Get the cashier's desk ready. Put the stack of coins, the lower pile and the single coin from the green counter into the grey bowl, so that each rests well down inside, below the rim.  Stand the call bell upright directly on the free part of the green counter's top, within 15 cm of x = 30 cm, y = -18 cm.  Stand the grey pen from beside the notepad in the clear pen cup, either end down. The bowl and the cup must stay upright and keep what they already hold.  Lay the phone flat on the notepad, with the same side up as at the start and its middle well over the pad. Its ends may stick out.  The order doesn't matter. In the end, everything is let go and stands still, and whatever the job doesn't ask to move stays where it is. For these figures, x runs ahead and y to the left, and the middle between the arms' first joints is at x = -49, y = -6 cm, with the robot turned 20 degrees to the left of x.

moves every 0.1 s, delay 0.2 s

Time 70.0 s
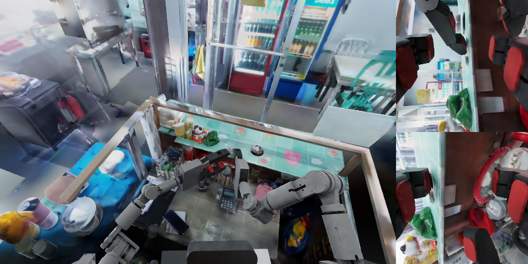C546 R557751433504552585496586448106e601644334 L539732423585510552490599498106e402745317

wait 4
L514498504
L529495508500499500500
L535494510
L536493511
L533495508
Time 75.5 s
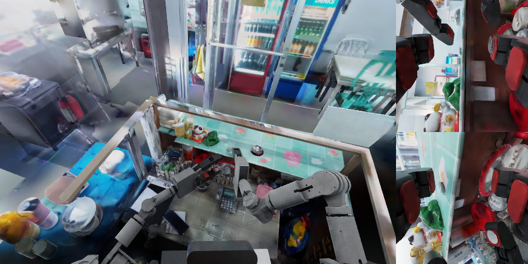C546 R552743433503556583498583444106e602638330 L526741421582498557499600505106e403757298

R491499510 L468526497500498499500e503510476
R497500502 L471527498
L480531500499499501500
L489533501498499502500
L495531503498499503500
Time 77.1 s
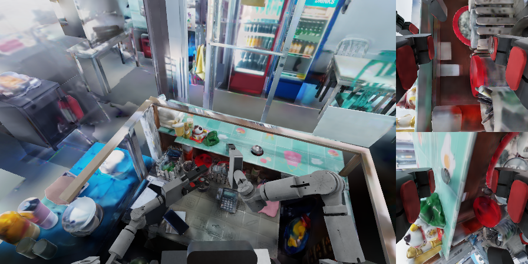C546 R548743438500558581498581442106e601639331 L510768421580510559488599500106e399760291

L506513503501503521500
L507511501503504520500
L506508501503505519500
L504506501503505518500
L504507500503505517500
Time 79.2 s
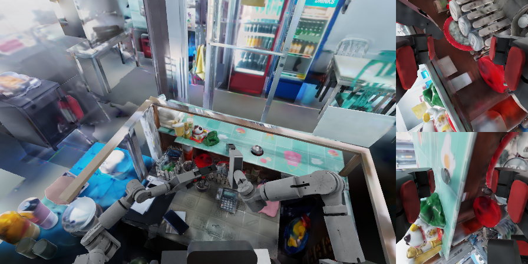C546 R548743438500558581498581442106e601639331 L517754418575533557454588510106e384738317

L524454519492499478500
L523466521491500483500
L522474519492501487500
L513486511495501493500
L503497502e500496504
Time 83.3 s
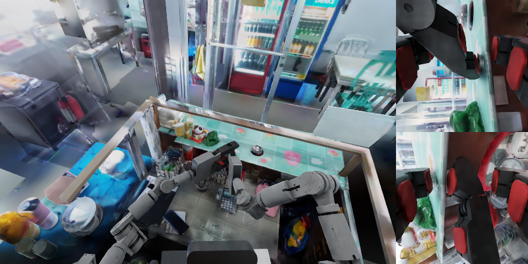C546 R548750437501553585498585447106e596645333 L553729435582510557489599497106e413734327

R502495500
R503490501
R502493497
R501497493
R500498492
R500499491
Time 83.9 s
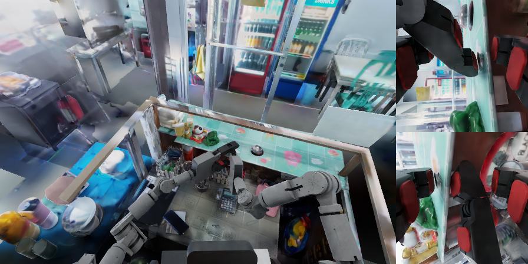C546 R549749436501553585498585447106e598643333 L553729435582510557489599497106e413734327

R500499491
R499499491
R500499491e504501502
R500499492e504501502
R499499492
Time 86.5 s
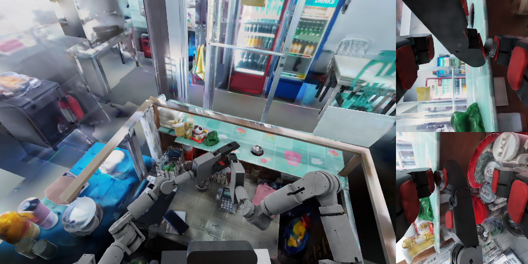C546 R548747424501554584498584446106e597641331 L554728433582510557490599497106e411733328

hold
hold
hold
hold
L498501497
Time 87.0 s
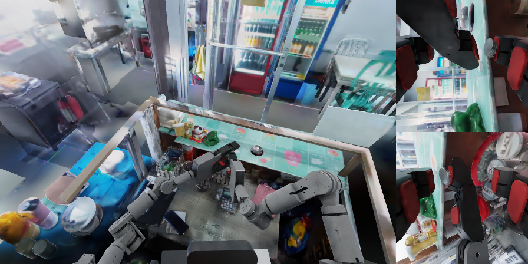C546 R548746424500554584498584446106e599640331 L554728433582510557489599497106e410733327

L495501494
L492502493
L490501492501500499500
L483503490502500498500
L477504488502500497500
L473506486502500497500
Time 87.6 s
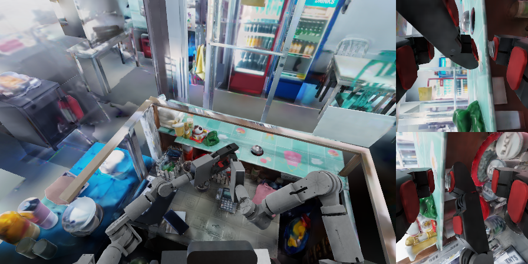C546 R548746424500554584498584446106e599640331 L550727428582508557491600499106e405737324

L469508487501499497500
L467515488501499497500
L466522491501499497500e500535456
R500494511 L465525494500499497500
R500488522499500500500 L465530496500499498500
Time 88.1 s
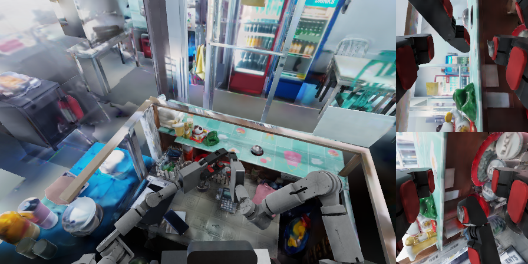C546 R548746424500554584498584446106e600640331 L532733423581501559496600504106e398749309

R500493528497500500500 L467531494
R500500531 L467529495500499498500
R499502518 L467531497e508513471
R500501505 L470533496
L481534497
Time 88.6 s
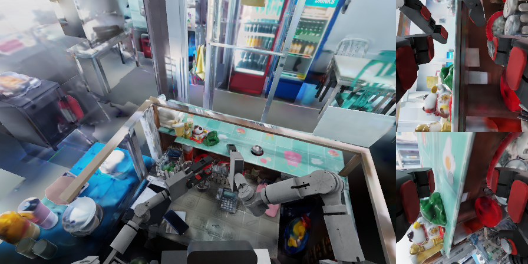C546 R549742437501555583498583445106e602641332 L514748420580498560499600504106e400760292

L488535501499499501500
L495533503498499503500
L501532502497500504500
L501518502
L501504500
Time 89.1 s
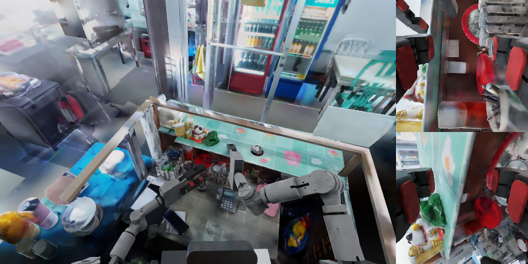C546 R548743437501555583498583445106e602641332 L507764421579502561497600502106e403762287

hold
hold
hold
hold
L501503500500501504500
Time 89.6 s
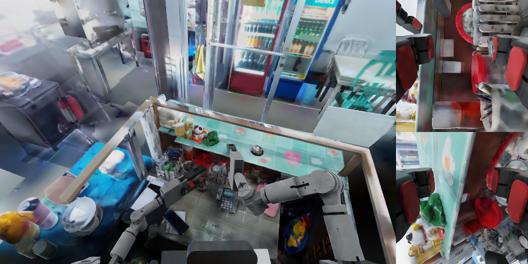C546 R548743437501555583498583445106e602641332 L508767421579503561495600501106e402762288

L502506500500501508500
L503510501500501514500
L503513502499502518500
L504513501500503520500
L505513501501503521500
L505510500502504520500
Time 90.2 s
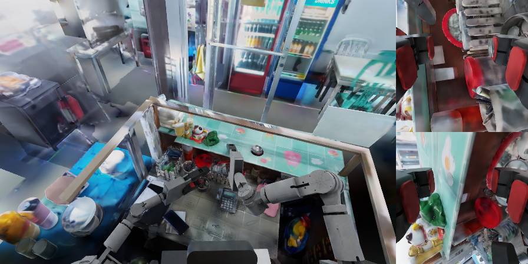C546 R548743437501555583498583445106e602641332 L511771421579521557474597500106e391755297

L505507500504505519500
L504506501504505517500
L504507500502505517500
L504505501502504513500
L503502501502503510500
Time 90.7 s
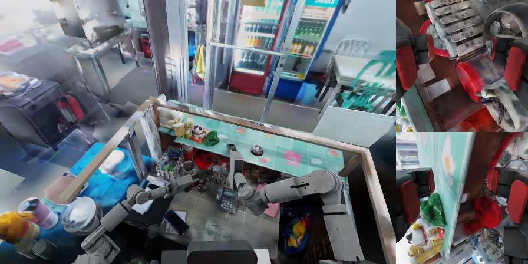C546 R548743437501555583498583445106e602641332 L513777420572546552443582506106e384739316

L501501500501502505500
hold
hold
hold
hold
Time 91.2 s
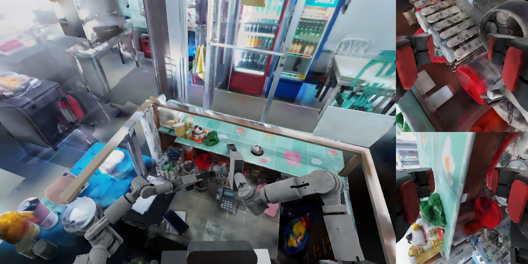C546 R548743437501555583498583445106e602641332 L515778420568553550434575510106e387733322

hold
L500482498500499499500
L500465496500499497500
L501454495503497488500
L504447493505495479500
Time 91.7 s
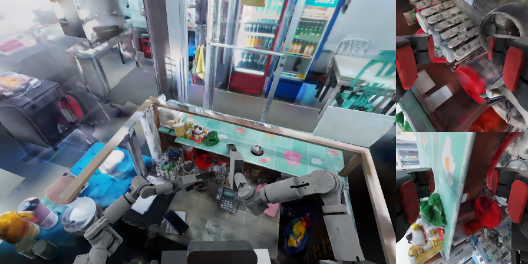C546 R548743437501555583498583445106e602641332 L515771419568552551435576509106e385734320

L507447496503495476500
L511447499502495475500
L519452509497496477500
L526454518492498478500
L528464518491501483500
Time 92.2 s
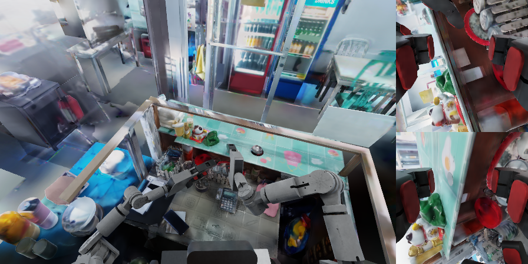C546 R548743437501555583498583445106e602641332 L520744419578520559470595508106e383742312

L524473520492501487500e523493518
L515484510495501493500
L503494502
hold
hold
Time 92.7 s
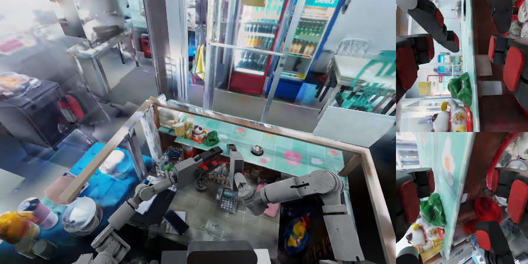C546 R548743437501555583498583445106e602641333 L529731427582509557490599498106e392742317

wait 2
R499510502496500500500
R498520504493500500500
R499517503494500501500
R500510501497500501500
R500507499
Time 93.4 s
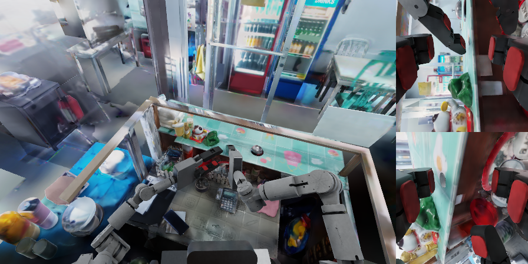C546 R548748438501560580498580440106e602643334 L529731427582510557490599498106e392742317

R500505499502500500500
R499504497506500499500
R500505495508500499500
R499503493508500500500
R499502491508500500500
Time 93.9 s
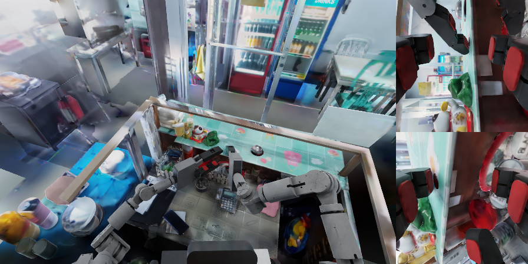C546 R548750438501555583498583445106e600645335 L529731427582510557490599498106e393742317

R499501494504500500500 L514499505
L528497510
L534497511
Re504504503 L536497511
Re504505504 L531497510
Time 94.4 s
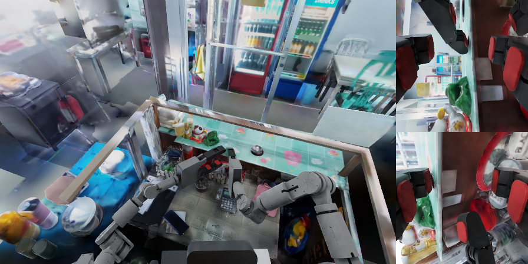C546 R548751435501550587498587450106e597649336 L538731430581510557489599497106e399740321

L527497507
L521495504
L514494503
L507496502
L501498501
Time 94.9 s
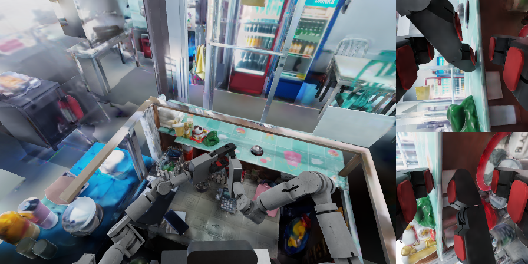C546 R548751435501550587498587450106e598649337 L550730434581511557489599497106e410736325

hold
hold
R500500496 L502499498
R500500492 L505498496
R499500491 L503499498
R500500491
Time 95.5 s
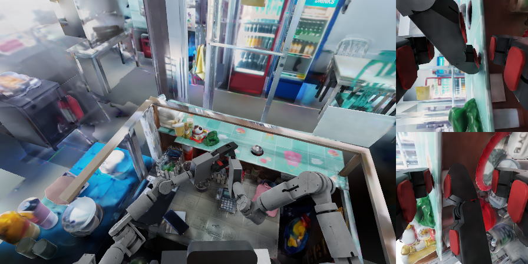C546 R548751434501550587498587450106e598649337 L552729433581511557489599497106e411735326

R500500490
R500500490
R500500491
R500500491e502503502
R500500491e502503502
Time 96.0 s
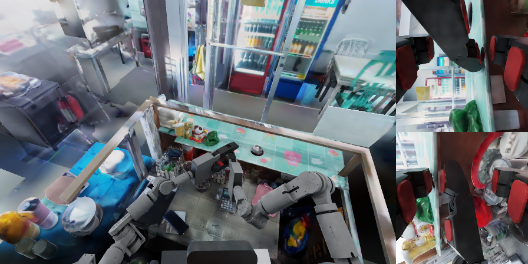C546 R548751429501550587498587450106e597648336 L552729433581511557489599497106e411735326

R499500490
R499491495
R500483501
R500489501
R500496501
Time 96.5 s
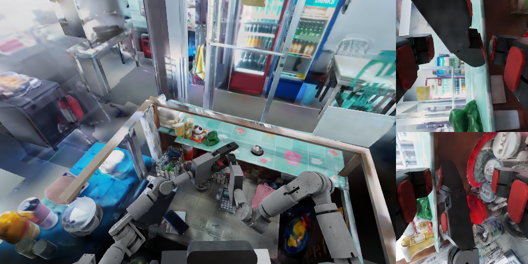C546 R548750425501551586498586449106e597648336 L552729433581511557489599497106e411735326

hold
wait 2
L498500497
L496501494
L492502493500500499500
L490501493
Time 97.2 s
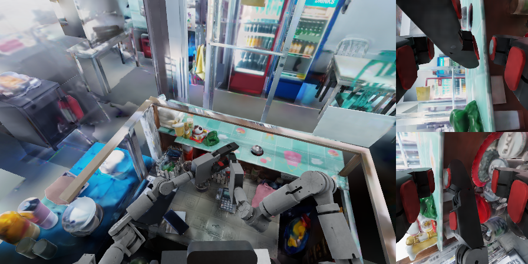C546 R548747425501550586498586450106e598646335 L552729432582510557489599497106e409736325

L484502491502500498500
L478502489503500497500
R500491495 L474504487502500496500
R500483491 L471507486501500496500
R499483486 L468513488501499497500
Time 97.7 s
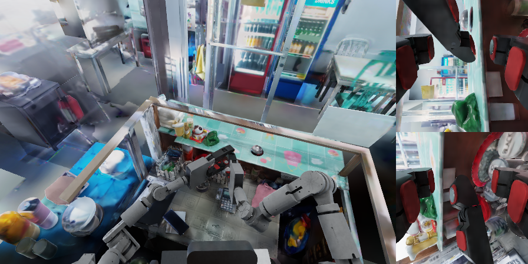C546 R548747425501551586498586449106e598645334 L544729427582505557493600501106e404742319

R498485482 L466519491501499497500
R498487481 L466523493
R498487483 L468528493500499498500
R499492491 L466528496
R500498498 L466529496500499498500
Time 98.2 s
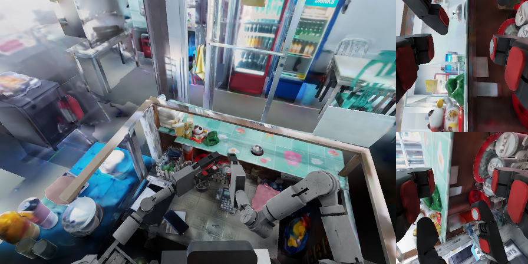C546 R547738415501551586498586449106e598639330 L524739422581499559498600504106e400756300

L470530495e508513473
L471529497500499499500
L481532498
L489534501499499501500
L495533504497499503500
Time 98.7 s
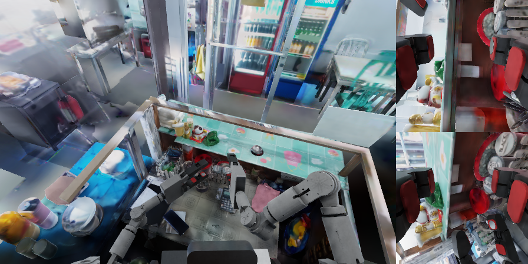C546 R546737415501551586498586449106e598638329 L510753420580498560499600505106e402762288

L500531504497500504500
L500517502
L500503501
hold
hold
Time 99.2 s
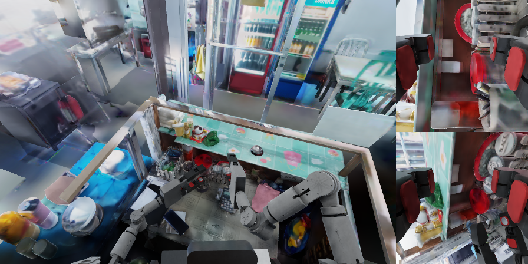C546 R546737415501551586498586449106e598638329 L507767421580503560495600501106e403762287

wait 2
L501502500500500504500
L503504499500501508500
L505508500500502513500
L506511501499502518500
L506511501500502520500
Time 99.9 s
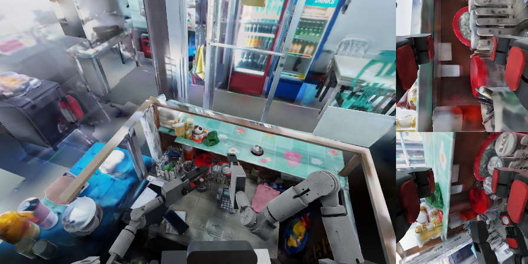C546 R546737415501551586498586449106e598638329 L510768421580510559488599501106e399760291

L504510502501502521500
L505511500502504520500
L505507501504505519500
L505507500503505518500
L504507501503505517500
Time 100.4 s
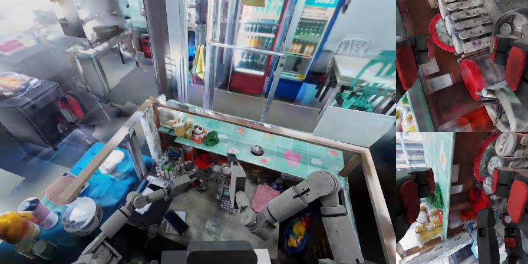C546 R546737415501551586498586449106e598638329 L513774420574540554451587503106e385743311

L503506500502505513500
L503503500502504510500
L502501500501501505500
hold
hold
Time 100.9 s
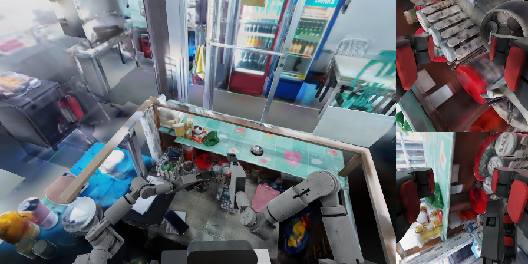C546 R546737415501551586498586449106e598638329 L515778420568553551434575509106e387734322

hold
hold
hold
L499487498
L498474496
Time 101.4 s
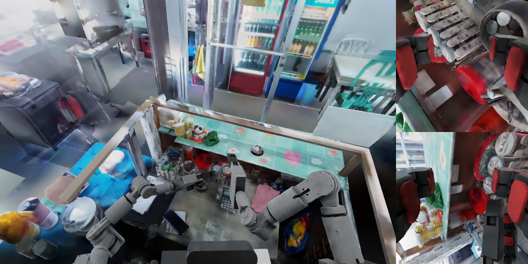C546 R546737415501551586498586449106e598638329 L515778420567554551434574509106e387733322

L489468489
L481464482
L481471482
L482479485
L490488492
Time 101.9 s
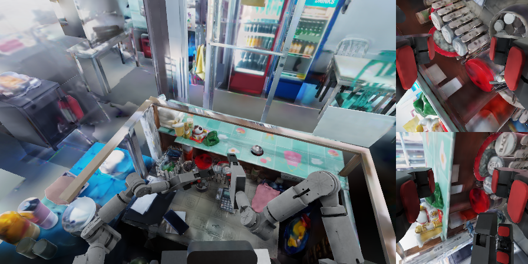C546 R546737415501551586498586449106e598638329 L509762413568554551434574510106e382730323

L497497498
hold
hold
hold
hold
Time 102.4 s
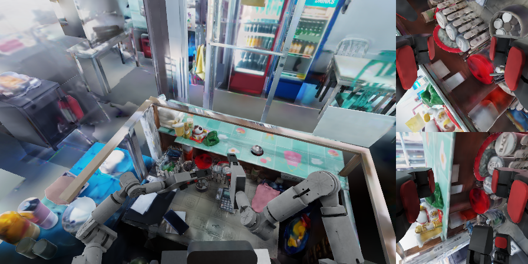C546 R546737415501551586498586449106e598638329 L507758411568553551434574510106e379728322

hold
hold
hold
hold
hold
